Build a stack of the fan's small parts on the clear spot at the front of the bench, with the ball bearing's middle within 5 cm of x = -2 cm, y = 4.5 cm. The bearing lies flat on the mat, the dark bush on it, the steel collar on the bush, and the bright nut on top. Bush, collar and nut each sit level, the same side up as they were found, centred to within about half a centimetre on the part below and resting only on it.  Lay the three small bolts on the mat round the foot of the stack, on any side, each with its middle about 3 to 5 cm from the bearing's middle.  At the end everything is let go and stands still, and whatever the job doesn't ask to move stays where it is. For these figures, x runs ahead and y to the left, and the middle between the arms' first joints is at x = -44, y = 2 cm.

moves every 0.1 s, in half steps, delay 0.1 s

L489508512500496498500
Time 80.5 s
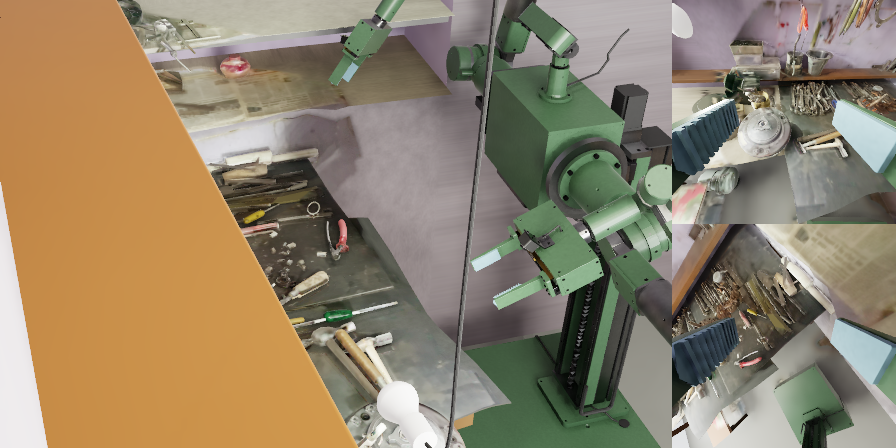C535 R501735730445583488532534588086e614636742 L555719519412541478474497597086e647727469

L479514526501492496500
L459528549501484490500
L444538566502478484500
L432546580502470478500
L427552585504462474500
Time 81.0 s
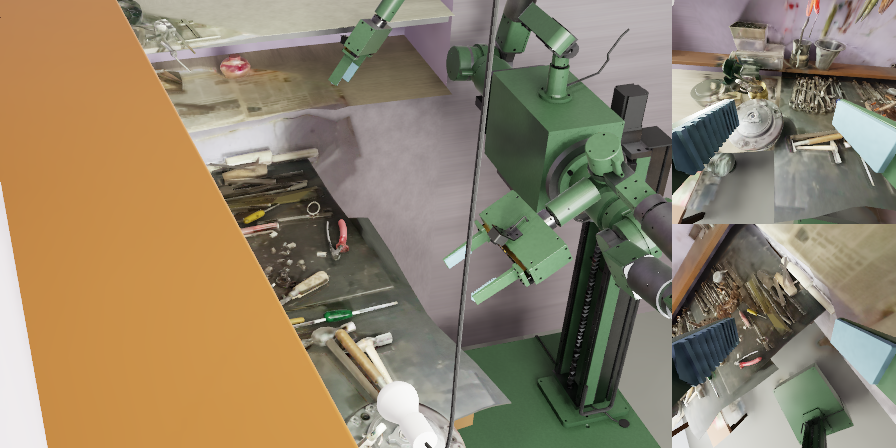C535 R501735730445583488532534588086e614636742 L545726529420550467458494591086e628696476

L426554588509458473500e288362659
L427556591513454472500e310426654
L427558593520452472500
L427556591523448475500
L428556589527444476500
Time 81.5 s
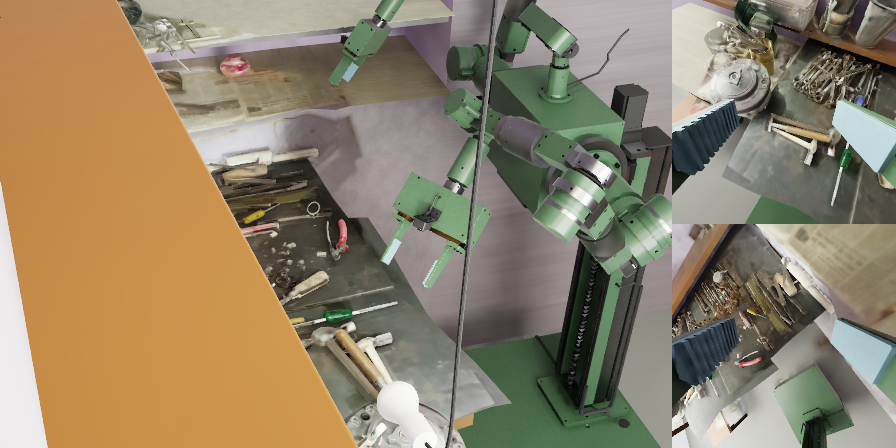C535 R501735730445583488532534588086e614636742 L525739552454572448422497563086e582667513

L429556591530444479500
L429556591533444484500
L429556591534444488500
L429556593535444492500
L429556593536444495500
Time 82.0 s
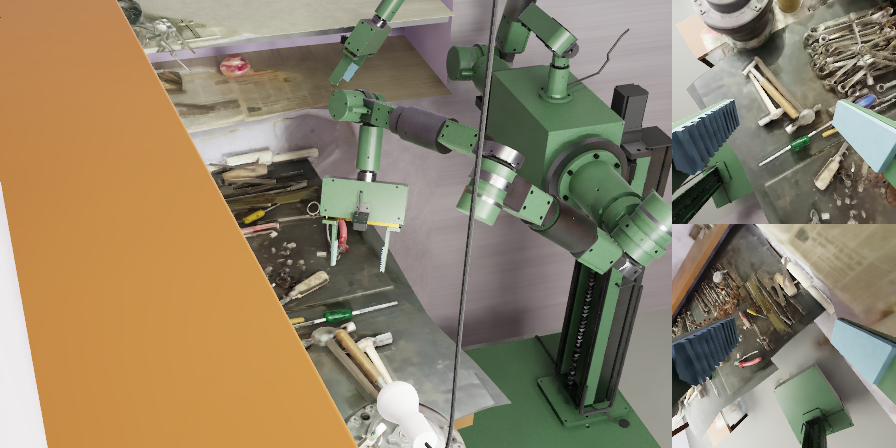C535 R501735730445583488532534588086e614636742 L505753574493591459401498512086e557676537

L427558593535448499467
L427558591532452502467
L429560591530456505482
L430562589527458507500
L435566585523464508500
